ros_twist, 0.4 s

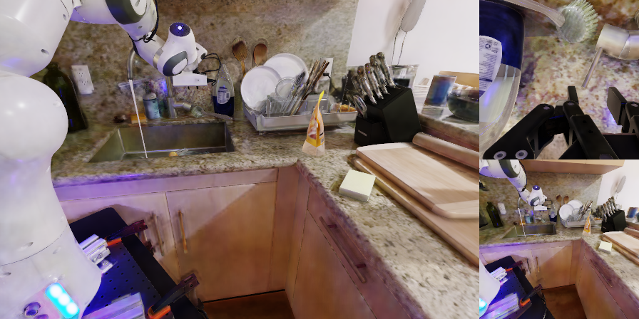R 707 548 163, 47 57 -68, -77 64 1, 37. Camera 46 -433 370, 62 63 -46, 71 -71 -1

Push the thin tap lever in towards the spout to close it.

twist: {linear: {x: -0.001, y: -0.001, z: 0.000}, angular: {x: 0.00, y: 0.00, z: 0.00}}
gripper: {position: 0.037}
